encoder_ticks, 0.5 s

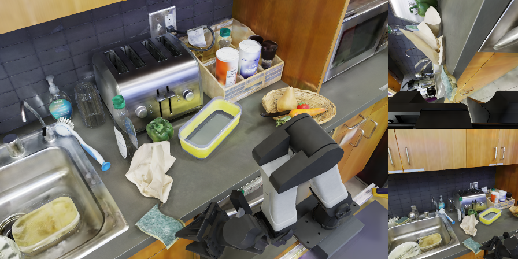R joints 77 118 17 66 44 111, 165 323 9, 81 42 -41, -33 -26 -91, 58. Camera -169 530 799, 58 -41 -71, -58 -82 0
2923,3395,2247,2801,2545,3308,58

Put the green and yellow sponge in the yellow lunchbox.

2924,3395,2253,2850,2551,3308,58
